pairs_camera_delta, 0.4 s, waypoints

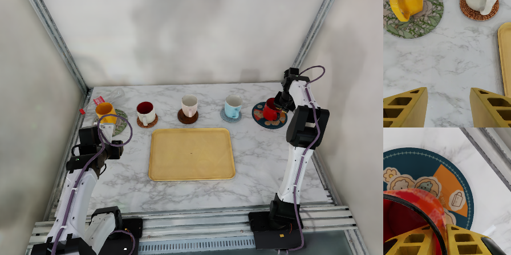R 450 -90 1071, 20 36 91, 79 50 -37, 8. L -309 70 849, -2 -14 99, 100 -1 2, 36. Camera 897, 1 -57 -82

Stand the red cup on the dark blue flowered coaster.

R: position x=-1 y=+5 z=+16 rotation rx=+0.4 ry=-0.3 rz=+0.2 grip=+28 | L: position x=+0 y=+0 z=+0 rotation rx=+0.0 ry=+0.0 rz=-0.1 grip=+1
